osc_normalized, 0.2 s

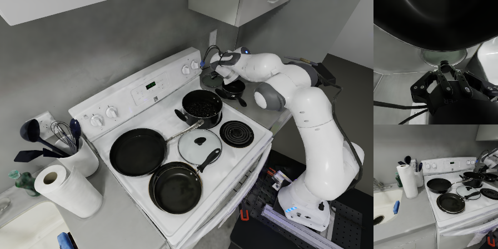R 705 -474 56, 57 -23 -78, 38 92 0, 35. Camera 258 527 832, 35 -53 -77, -83 -56 0

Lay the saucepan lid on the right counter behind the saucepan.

[-0.002, -0.003, 0.001, 0.004, 0.003, -0.001, 1.00]
